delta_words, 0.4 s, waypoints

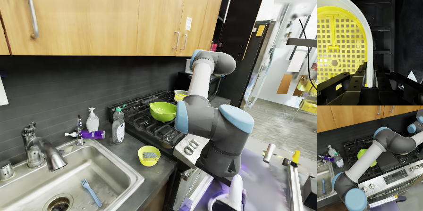R 365 405 1313, -16 99 1, 61 9 79, 10. Camera 708, 5 40 92, 99 -12 0

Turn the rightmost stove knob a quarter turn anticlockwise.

R right 20 up 40 near 10 tipaway 0 open 23
